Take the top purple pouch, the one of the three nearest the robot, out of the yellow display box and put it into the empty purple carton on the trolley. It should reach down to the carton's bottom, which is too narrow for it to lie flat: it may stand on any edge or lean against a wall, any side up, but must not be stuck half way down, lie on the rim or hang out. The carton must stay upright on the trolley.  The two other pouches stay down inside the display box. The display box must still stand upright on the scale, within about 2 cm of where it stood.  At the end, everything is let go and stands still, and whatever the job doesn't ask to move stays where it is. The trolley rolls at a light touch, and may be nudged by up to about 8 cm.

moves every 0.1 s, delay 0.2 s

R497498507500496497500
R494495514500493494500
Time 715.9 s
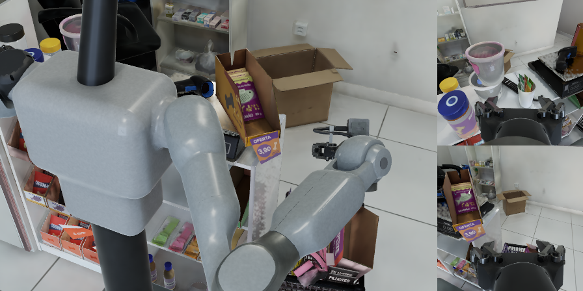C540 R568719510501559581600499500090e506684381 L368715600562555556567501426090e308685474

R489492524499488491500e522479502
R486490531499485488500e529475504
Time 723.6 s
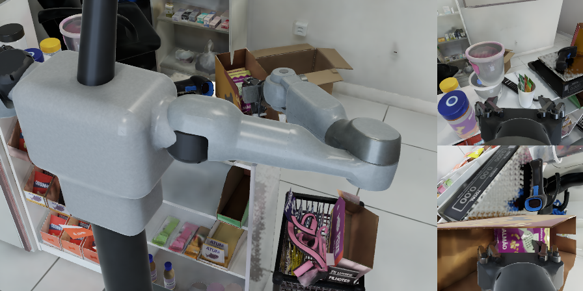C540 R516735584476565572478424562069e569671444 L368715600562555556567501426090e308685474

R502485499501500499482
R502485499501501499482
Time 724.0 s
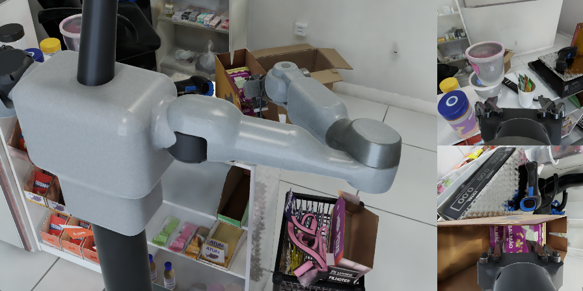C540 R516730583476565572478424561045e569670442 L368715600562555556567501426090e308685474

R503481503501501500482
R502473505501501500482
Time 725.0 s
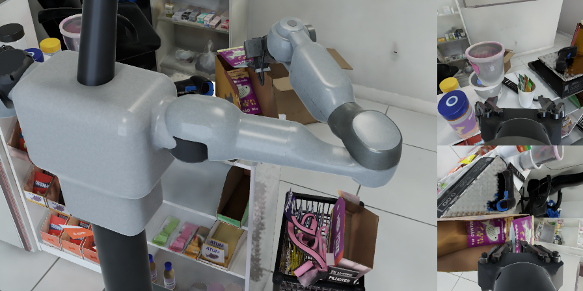C540 R516701584476566572479425562016e569667444 L368715600562555556567501426090e308685474

R500485498
R500493498
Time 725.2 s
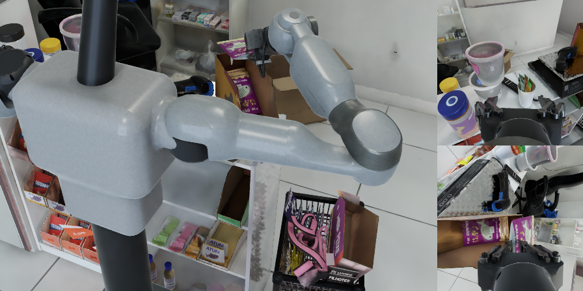C540 R516695583476565572479424561016e569667444 L368715600562555556567501426090e308685474

R500496499
R501498499
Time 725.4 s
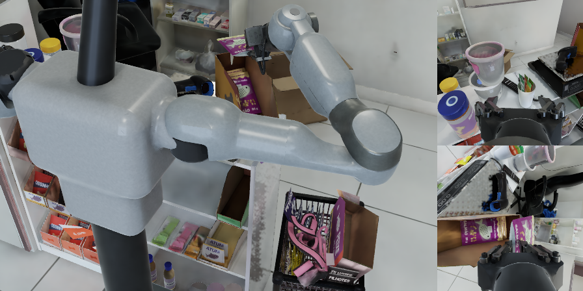C540 R516693583476565572479424561016e569667444 L368715600562555556567501426090e308685474

R501498500
R501498500
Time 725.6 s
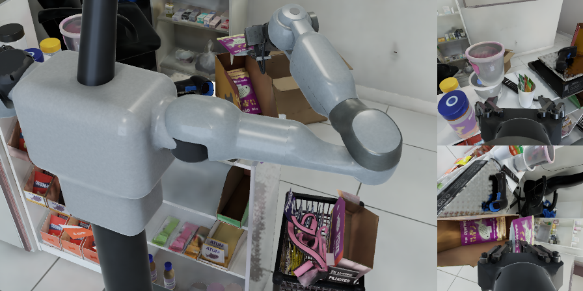C540 R516693583476565572479424561016e569666444 L368715600562555556567501426090e308685474

R501498500
hold
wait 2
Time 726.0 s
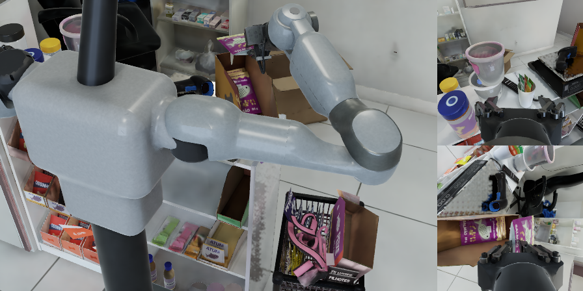C540 R516693583476564573479424561016e569666444 L368715600562555556567501426090e308685474

hold
R513500497501500498490
R526500494503501497490
R545502490506502495490
R555506487508502493490
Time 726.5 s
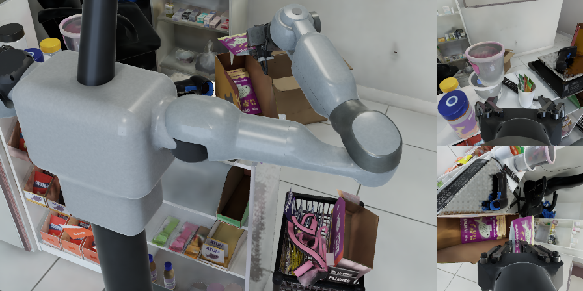C540 R519692582476564573477423559016e568667441 L368715600562555556567501426090e308685474

R562513484507503491490
R560518482506501490490
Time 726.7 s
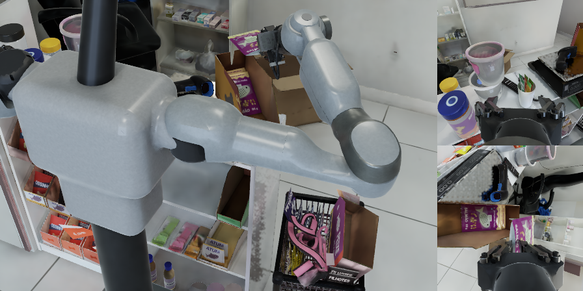C540 R527691581479560577473421554016e566668435 L368715600562555556567501426090e308685474

R556525481505499489490
R555530480504499488490
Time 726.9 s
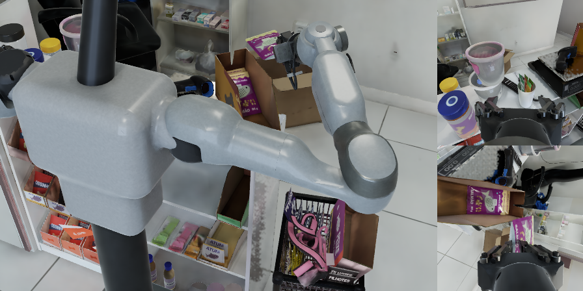C540 R539693579483556581467420549016e563669426 L368715600562555556567501426090e308685474

R550537478501498488490
R546541477499497488490
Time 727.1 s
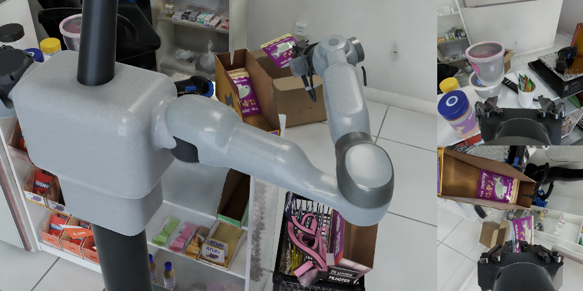C540 R550697576487554583458421544016e560669420 L368715600562555556567501426090e308685474

R542544477497497488490
R539546477496497488490
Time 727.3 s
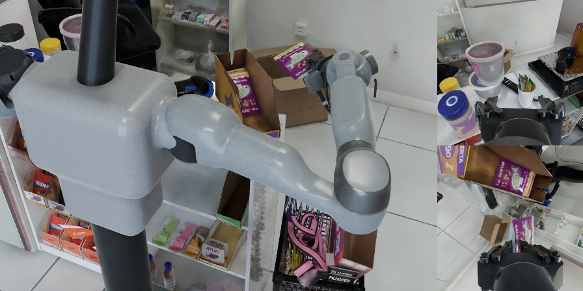C540 R560704572490553584450424542016e557669416 L368715600562555556567501426090e308685474

R536547477495496489490
R534548477493495490490
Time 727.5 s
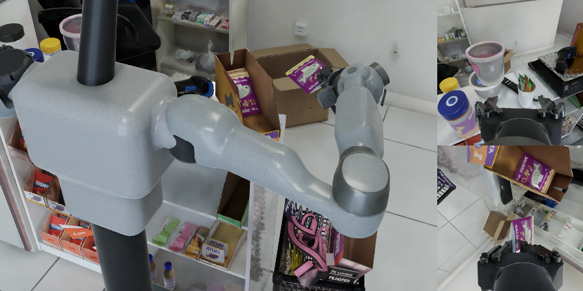C540 R568712568493555583441430541016e556668414 L368715600562555556567501426090e308685474

R533548477492495490490
R532548478492495489490
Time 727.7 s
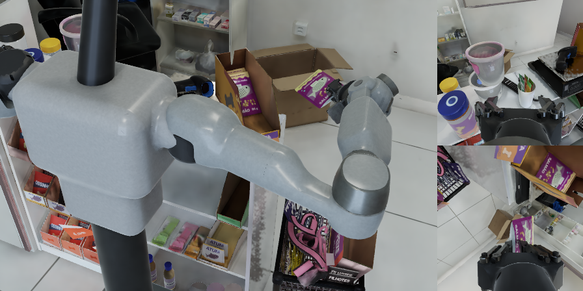C540 R576721564495558581434437541016e556668414 L368715600562555556567501426090e308685474

R530549477491494490490
R529549477490494491490
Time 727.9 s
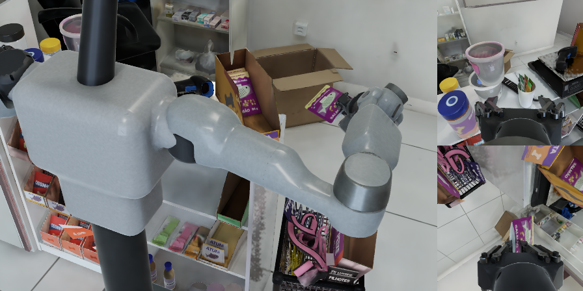C540 R583729560497562578427445541016e556667414 L368715600562555556567501426090e308685474

R529548478489493490490
R528548478489492490490
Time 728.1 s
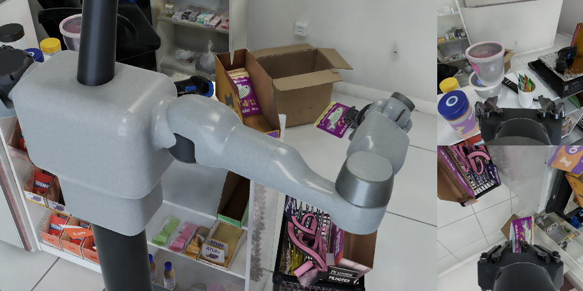C540 R590739555499567574421454541016e557667416 L368715600562555556567501426090e308685474

R527549477488492491490
R527549476487492492490
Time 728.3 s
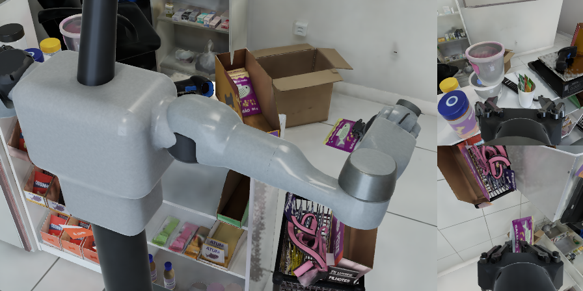C540 R596748551501572569416463539016e559667418 L368715600562555556567501426090e308685474

R526548478486491492490
R527548478485490492490
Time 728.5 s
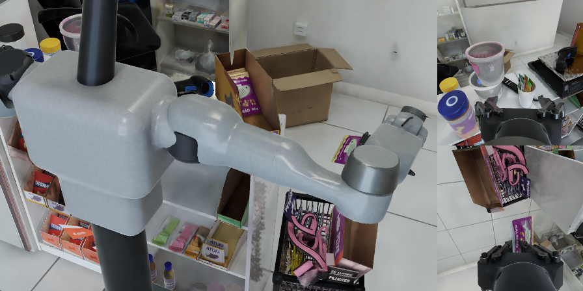C540 R603757546502578563411473537016e561667422 L368715600562555556567501426090e308685474

R524547480484490494490
R523546481483491495490
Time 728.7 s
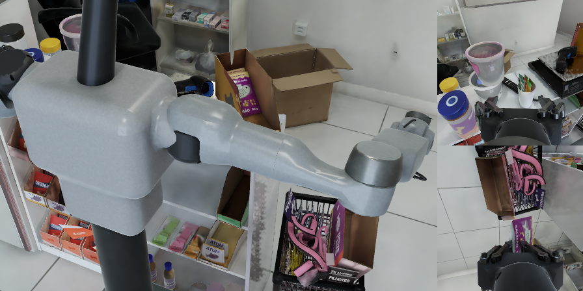C540 R609766541504583555407482533016e563668427 L368715600562555556567501426090e308685474

R519544485482492495490
R516542487482492496490
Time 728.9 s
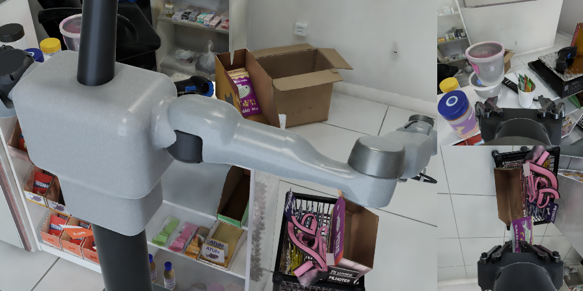C540 R615775536505589546405490528016e566669433 L368715600562555556567501426090e308685474

R509535494484493498490
R506530496485495499490
